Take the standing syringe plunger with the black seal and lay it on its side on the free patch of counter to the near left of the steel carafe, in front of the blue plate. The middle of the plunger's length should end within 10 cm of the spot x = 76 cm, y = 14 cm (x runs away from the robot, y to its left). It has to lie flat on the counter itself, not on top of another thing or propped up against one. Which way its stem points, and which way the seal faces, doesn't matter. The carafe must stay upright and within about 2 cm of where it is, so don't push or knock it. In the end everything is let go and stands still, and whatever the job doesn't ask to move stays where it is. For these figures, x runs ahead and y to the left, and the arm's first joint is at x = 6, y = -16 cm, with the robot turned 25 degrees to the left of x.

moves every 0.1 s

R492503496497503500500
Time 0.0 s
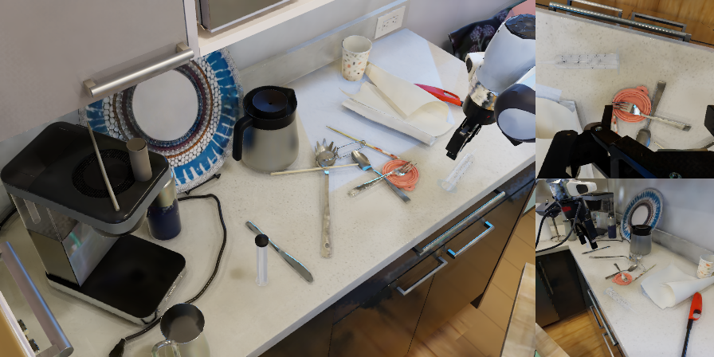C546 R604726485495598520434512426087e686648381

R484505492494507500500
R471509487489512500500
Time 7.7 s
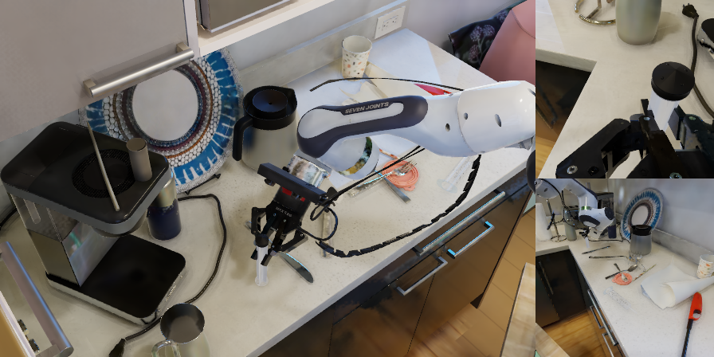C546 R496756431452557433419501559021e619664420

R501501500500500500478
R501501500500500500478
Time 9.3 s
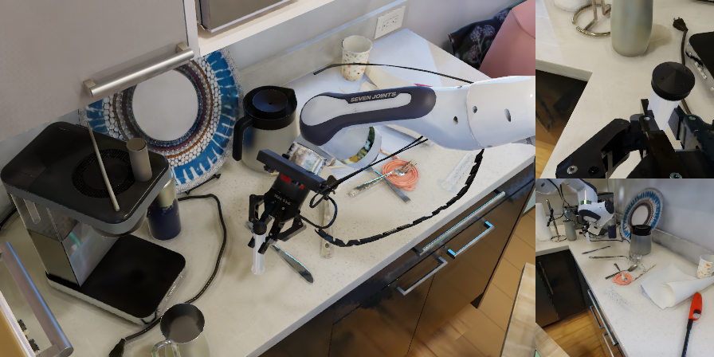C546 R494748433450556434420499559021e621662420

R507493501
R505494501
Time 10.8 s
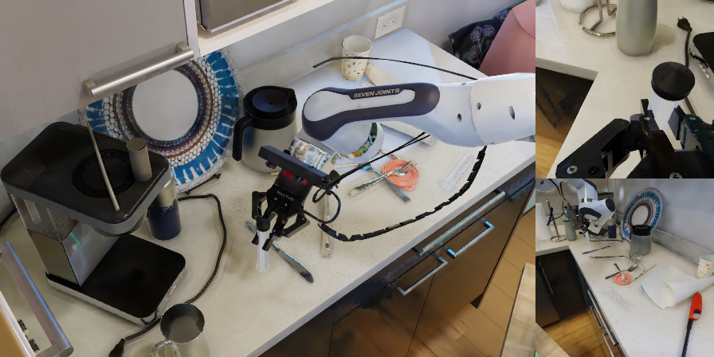C546 R496747433453558433418500558021e622661420

R500499511514491502490
R499496517518488504490
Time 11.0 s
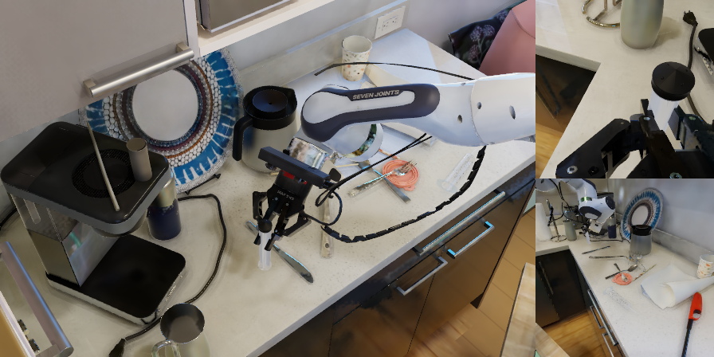C546 R497747434456562435416497554021e622661419

R497495521521486505490
R497495524522485505490
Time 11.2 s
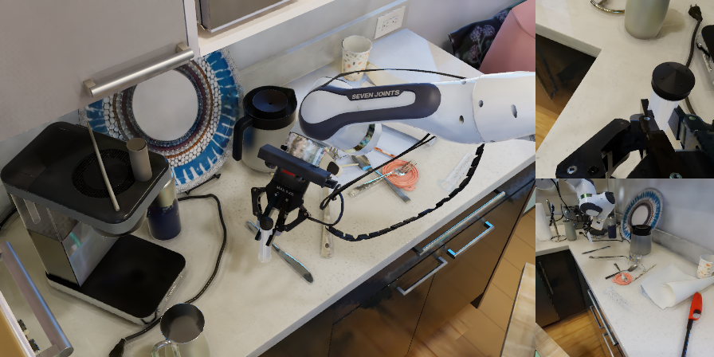C546 R498746437460568439412490547021e622661419

R497497526523485505490
R497499528523484505490
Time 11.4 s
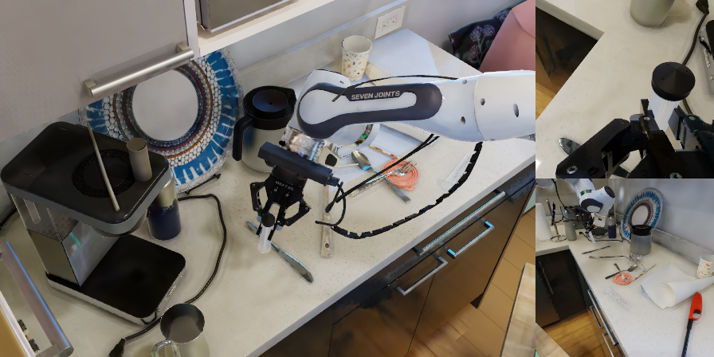C546 R498746439462572442410486541021e621661419

R496501529523484506490
R495502531523484506490
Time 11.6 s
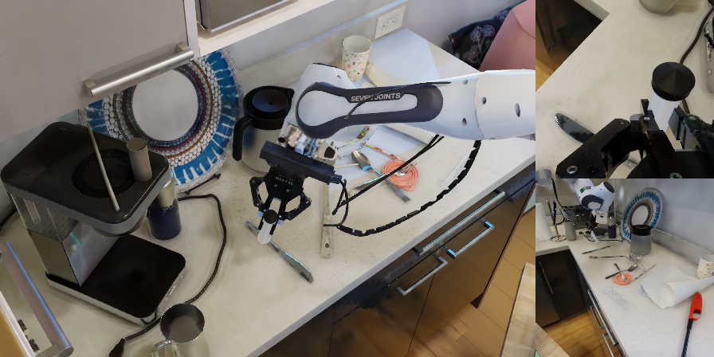C546 R499746444466579449407479529021e621661419

R494504532523484506490
R494505532523484506490
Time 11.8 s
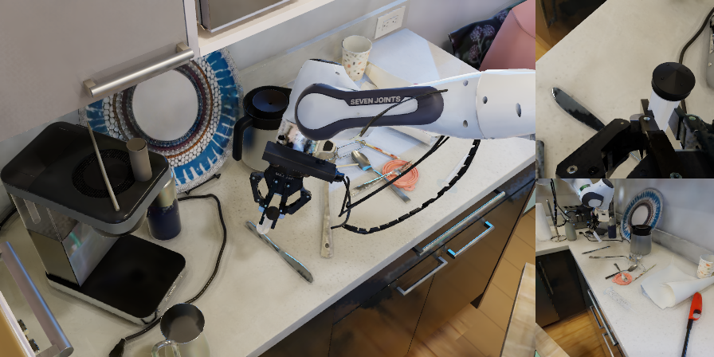C546 R500746448469584456405474519021e621661418

R494506532523483505490
R494507532523483505490
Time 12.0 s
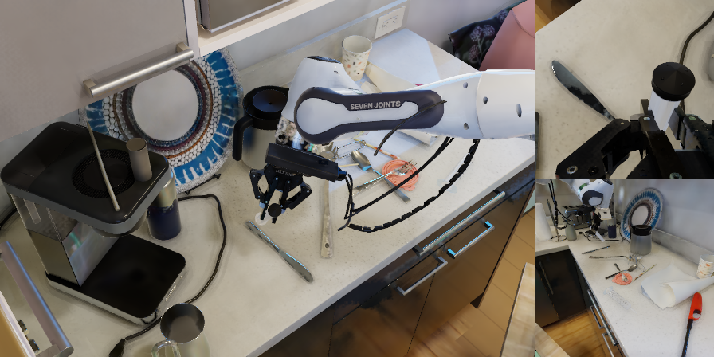C546 R500747453470588463405471508021e621661418

R494508533523483505490
R494509533523483506490
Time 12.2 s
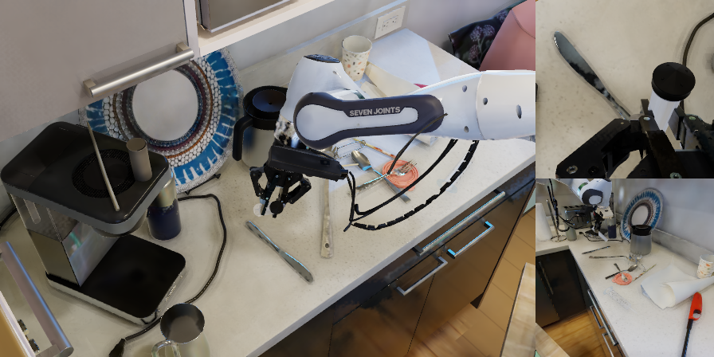C546 R500748457471591471405469497021e621661417

R494510533523483505490
R496512532523483505490
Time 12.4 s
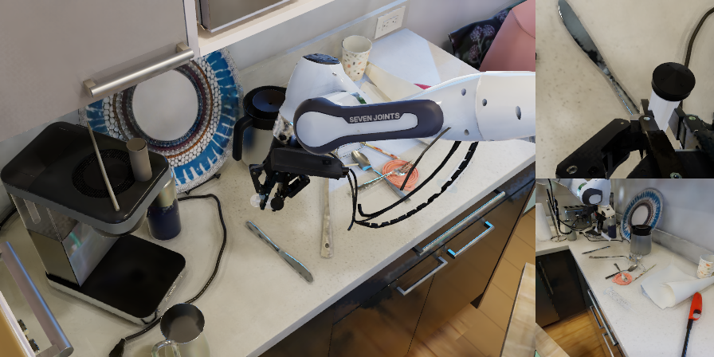C546 R500748461471593477406468489021e620661417

R497515531523483505490
R498516529523483505490
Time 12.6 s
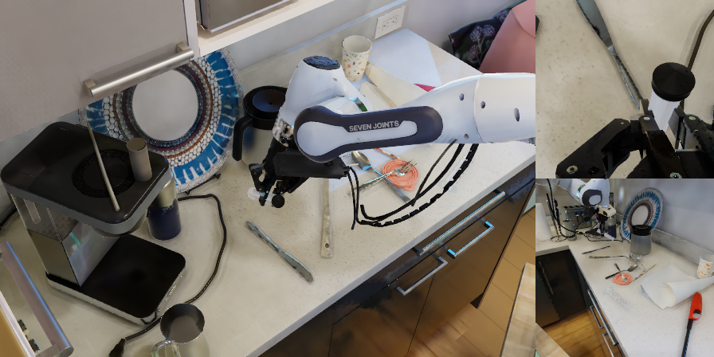C546 R500750467471595487408469476021e620661417

R500517528524482504490
R501517527524482504490
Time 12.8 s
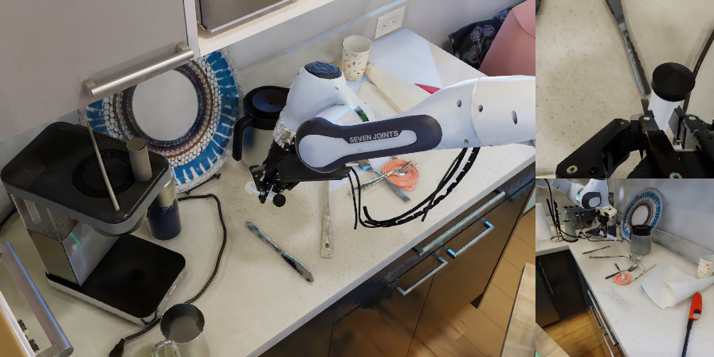C546 R500753471470595496411471465021e620661416

R501517525523482504490
R502517524523482504490
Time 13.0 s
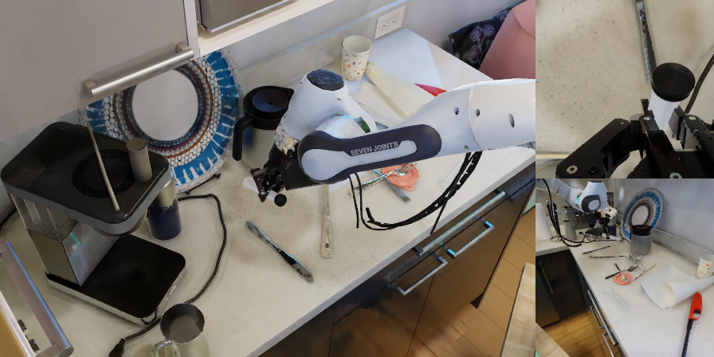C546 R499755475468595504415474454021e620661416

R503518523523482504490
R503518521523482504490
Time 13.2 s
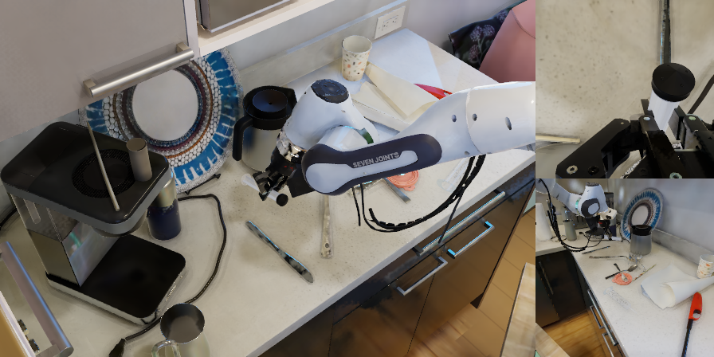C546 R499757478467594510418477447021e620661416

R503519519523482503490
R502520517523483503490
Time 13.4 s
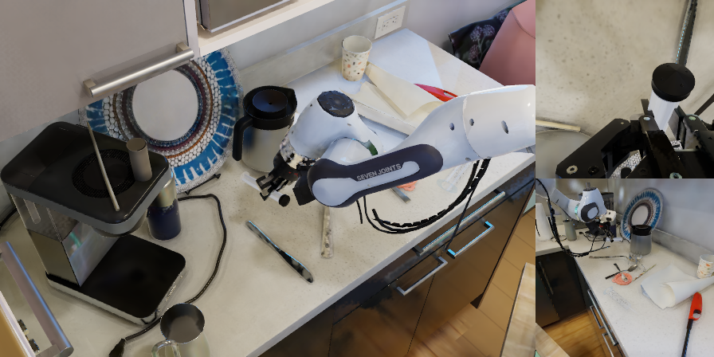C546 R500760481464592518423482439021e620661415

R501523516524483503490
R500526514523483503490
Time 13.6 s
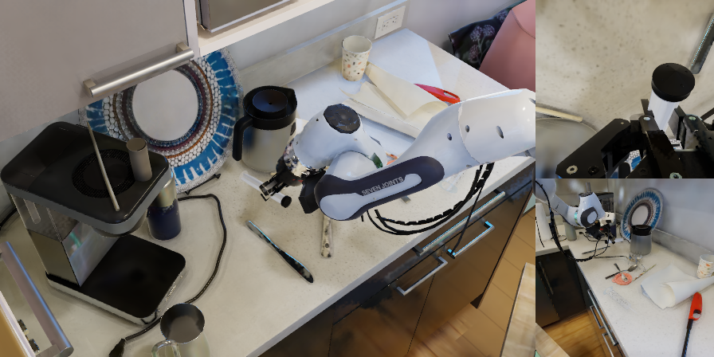C546 R500763484460588527430490430021e618662415

R500521510517486502490
R499519507512490502490
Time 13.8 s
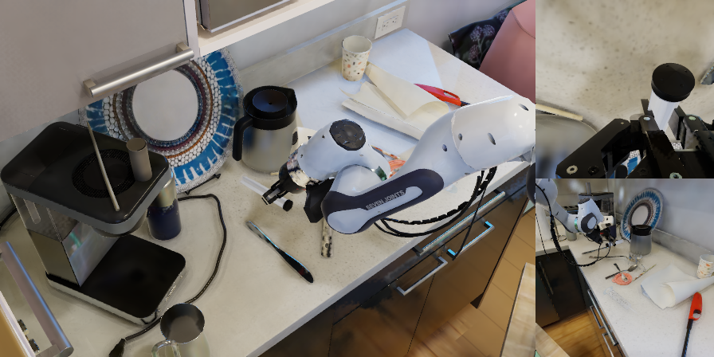C546 R501768485458585531434495425021e617663415

R498515507508493501490
R498513506506494501490
